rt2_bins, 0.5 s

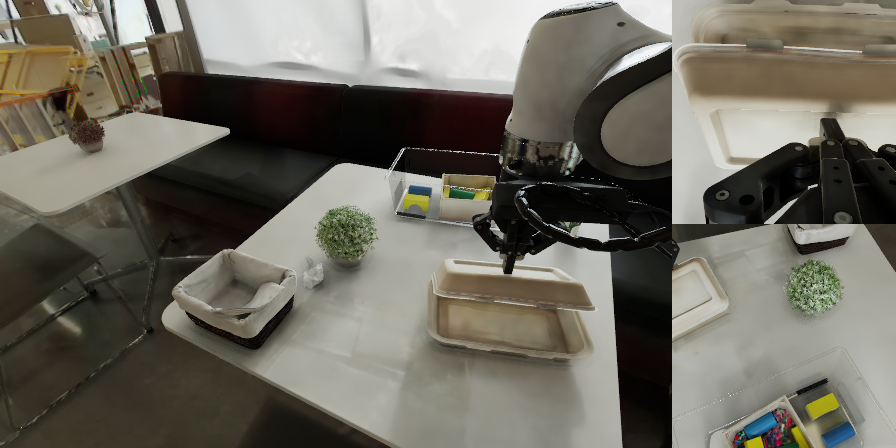R 364 -21 133, 1 1 -100, 89 46 1, 0. Camera 270 464 523, 56 -61 -56, -77 -64 -8

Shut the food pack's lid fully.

0 124 137 113 128 128 128 254
